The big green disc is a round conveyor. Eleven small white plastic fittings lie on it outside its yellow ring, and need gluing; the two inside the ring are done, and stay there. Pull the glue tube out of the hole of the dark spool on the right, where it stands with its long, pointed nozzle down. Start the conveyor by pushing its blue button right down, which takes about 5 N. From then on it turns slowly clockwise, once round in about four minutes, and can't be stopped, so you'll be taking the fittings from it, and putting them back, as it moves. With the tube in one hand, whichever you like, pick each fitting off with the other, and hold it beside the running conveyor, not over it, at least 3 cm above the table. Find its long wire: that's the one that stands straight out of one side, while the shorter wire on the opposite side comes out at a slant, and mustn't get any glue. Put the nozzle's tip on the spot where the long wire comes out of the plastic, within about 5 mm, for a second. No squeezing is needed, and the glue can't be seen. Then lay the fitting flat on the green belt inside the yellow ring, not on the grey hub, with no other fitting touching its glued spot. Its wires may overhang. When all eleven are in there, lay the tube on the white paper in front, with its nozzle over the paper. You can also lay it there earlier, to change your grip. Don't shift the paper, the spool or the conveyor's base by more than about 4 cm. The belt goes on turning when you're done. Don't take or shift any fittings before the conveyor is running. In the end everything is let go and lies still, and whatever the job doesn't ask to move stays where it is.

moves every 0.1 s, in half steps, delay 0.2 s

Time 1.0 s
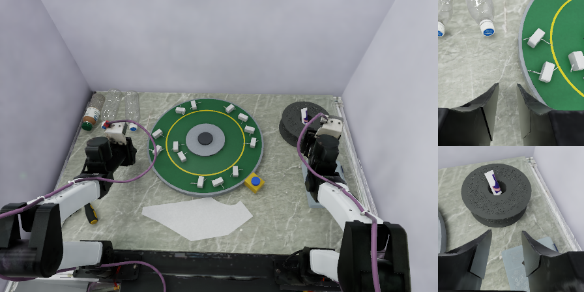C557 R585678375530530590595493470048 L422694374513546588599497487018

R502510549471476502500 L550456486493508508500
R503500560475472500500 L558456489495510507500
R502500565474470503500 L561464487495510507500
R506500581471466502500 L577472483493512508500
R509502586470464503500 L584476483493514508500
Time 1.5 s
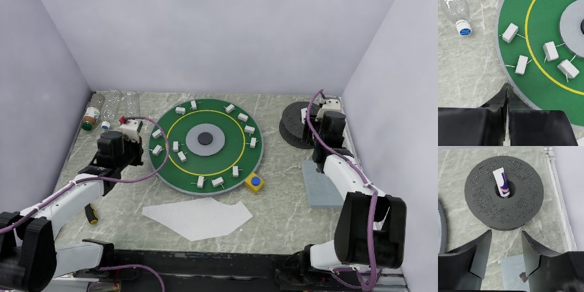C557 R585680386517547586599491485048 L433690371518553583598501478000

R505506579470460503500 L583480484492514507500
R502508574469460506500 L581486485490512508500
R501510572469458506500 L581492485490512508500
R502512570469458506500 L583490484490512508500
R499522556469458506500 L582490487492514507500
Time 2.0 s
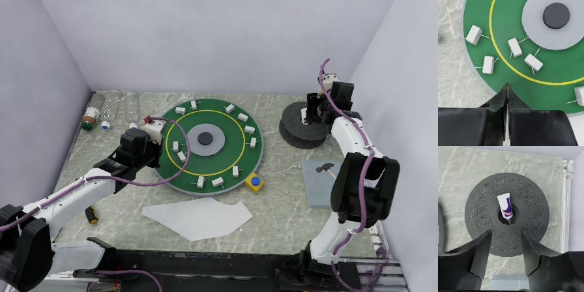C557 R588680403502559581600492503048 L449688367526559577594503466000

R496532539468460508500 L582488487492514507500
R491538509473468508500 L584488486494514506500
R490540490479478507500 L585488485494514506500
R489530476485486506500 L585488485494514506500
R491512484493490504500 L586486487494514506500
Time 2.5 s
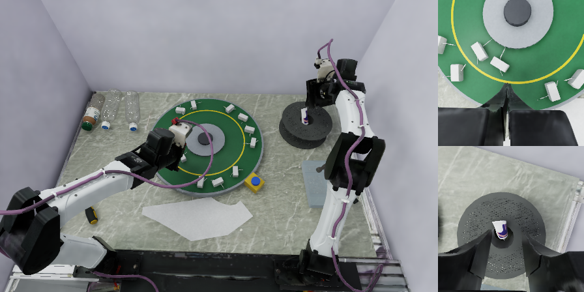C557 R590683419484571569597497525048 L469689362533566568588505452000

R495504491497492504500 L586486487493516504500
R497502495499494503500 L587488484493516504500
R498502496 L586490482493518504500
L590490480493518504500
L591490479493520504500
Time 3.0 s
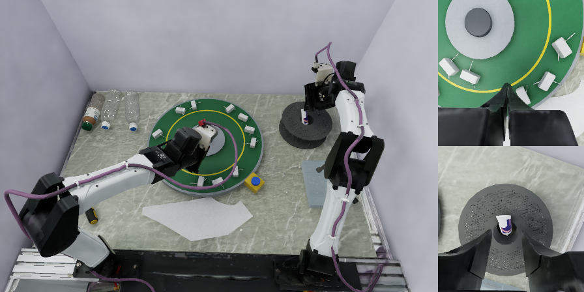C557 R589686417481573565596500529048 L486689359539570560581505441000

L593490478492520502500
L592490477492522502500
L591492475492522502500
L593492474491524500500
L594492471491524500500
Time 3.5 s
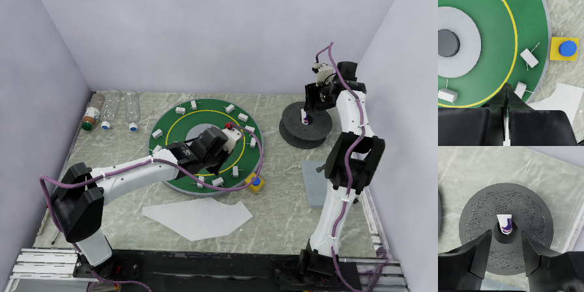C557 R589686417479573565595501531048 L504688356544573552573505431000

L594492471491524500500
L594492471492526502500
L588494470492526502500
L576496472494524501500
L559498474495522503500
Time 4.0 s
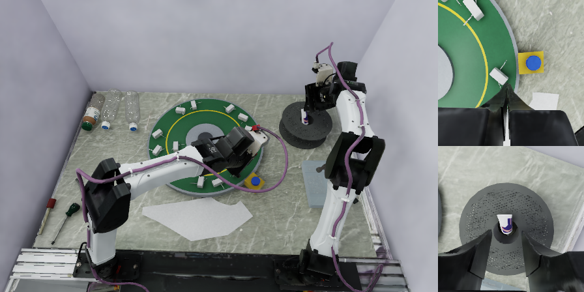C557 R589686417479573565595501531047 L522688353550576543563502423000

L546502479495520503500
L539504483496518502500
L532506484496516502500
L528506485498516501500
L524500485499514498500
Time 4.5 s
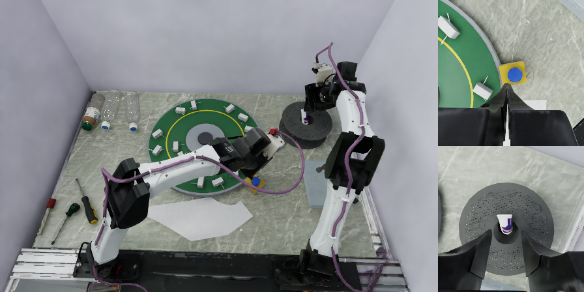C557 R589686417479573565595501531047 L532690350553577535556500417000

L518500488499512498500
L516500491501510497500
L514506492501508497500
L515508494501508497500
L513508495501508497500
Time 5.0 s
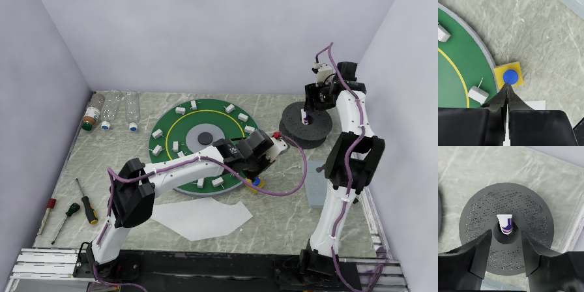C557 R589686417479573565595501531047 L534692349553579532552499415000

L512510493501506497500
L511510494501506497500
L511508494501506497500
L511504494501506497500
L512500493501506497500
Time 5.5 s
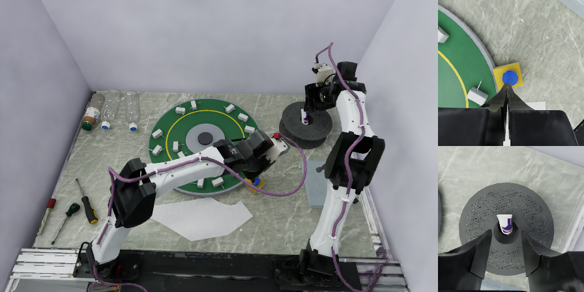C557 R589686417479573565595501531047 L534693349553578532552499415000

L511502494501506497500
L511502494
L507504496
L504504498
L501502497
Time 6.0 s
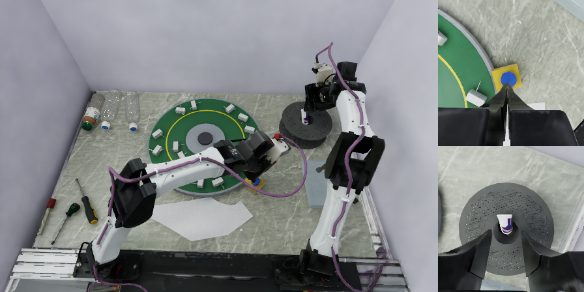C557 R589686417479573565595501531047 L535693348555578531550499414000

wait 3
R498502501
R496504502
R492516507502498499500
R488528511503496496500
R489540517
R487546518
R487542521
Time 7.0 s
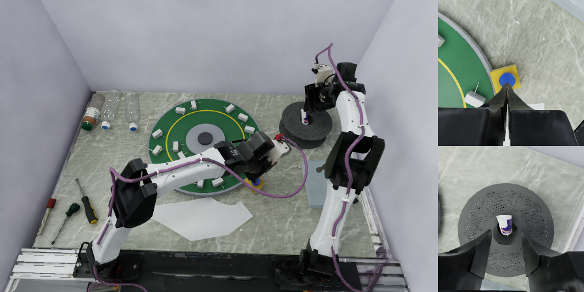C557 R589687417479573565595501531047 L536694348555577531549499413000

R489536517
R491528516
R493524516
R492524514
R492526514
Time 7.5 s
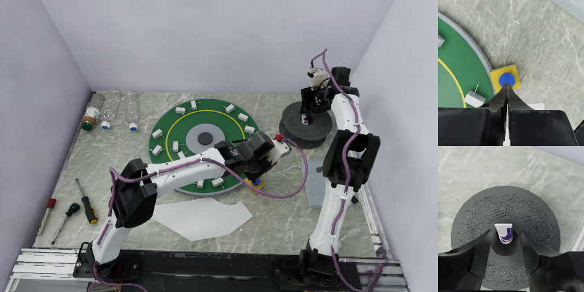C557 R588693420478573565595500532047 L536694348555577531549499413000

R491522512
R490518510
R491514509
R493510508
R492508507
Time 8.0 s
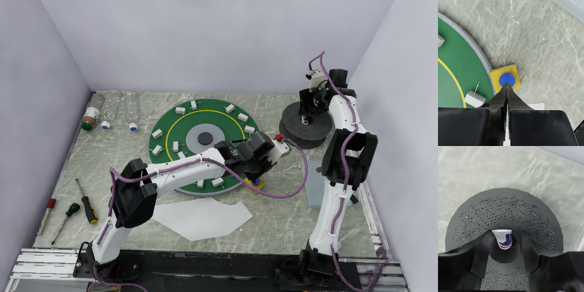C557 R588697421478573564595500532047 L536694348555577531549499413000

R492508507
R493506504
R493506504
R496506500
R499506498
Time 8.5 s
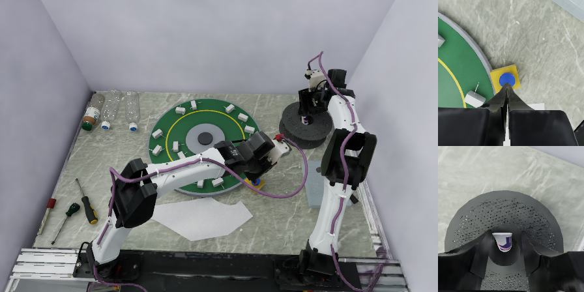C557 R587697422479573565595499532047 L536694348555577531549499413000

R501504497
hold
hold
hold
R502498499501500502460
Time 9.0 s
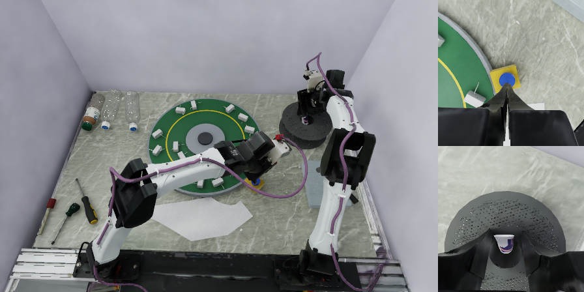C557 R587698422479573565595499532047 L536694348555578530549499413000

R502498499501500502460
R502490499503500501465
R501482497504500503474
R501466497509500504475
R502450495515500506475
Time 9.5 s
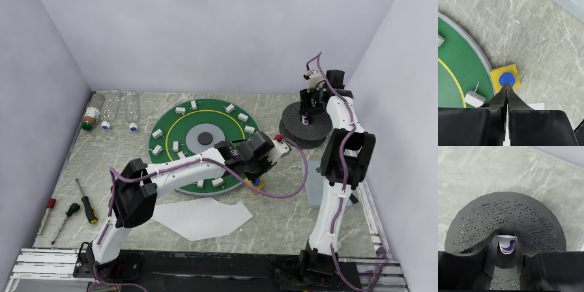C557 R587698422479573565595499532026 L536694348555578530549499413000

R502432495521498509490
R497416495525498509490
R500402496527498512490 L499504503499500503500
R502388499532498512490 L499506503497500504500
R504374503536498512490 L499522503496500509500
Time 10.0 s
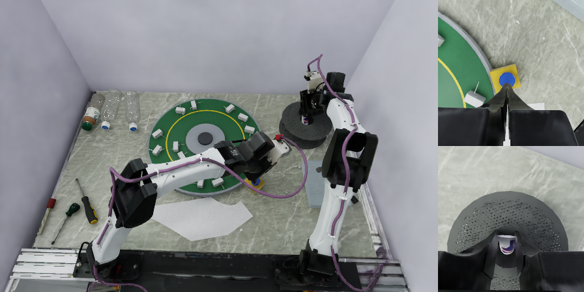C557 R586697421477569568595500532026 L536694348555578530549499413000

R505366504538498511490 L501534506493500513500
R504364507540498510490 L503548510495498512500
R504366507539496508490 L502556508494498510500
R503374505539496508490 L499548507497498506500
R504382503536496508490 L502536508
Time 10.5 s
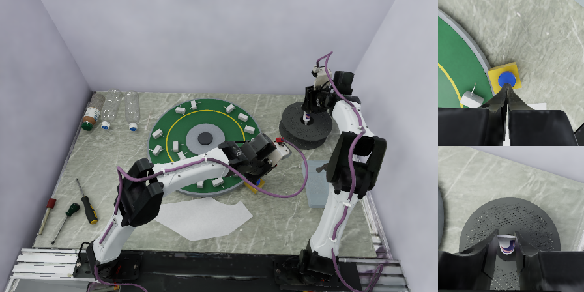C557 R586687420474560576595502531026 L535699347550582528550499413000

R503392501532496508490 L504526507
R503400501528496505490 L505524509
R501404502527496503490 L507522508
R502416499524496503490 L508526510
R501422497521498500490 L508530510
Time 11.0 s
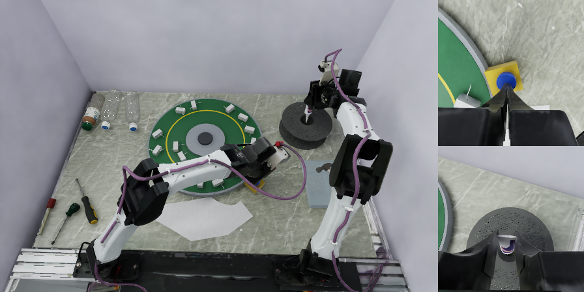C557 R586679421472550582595503531026 L534704347548584526550499413000

R504426498519498501490 L505530509
R505428497518498499490 L504536507
R505428497518498499490 L501540506
R504430495517496498490 L500542504
R504434498515498498490 L500542504
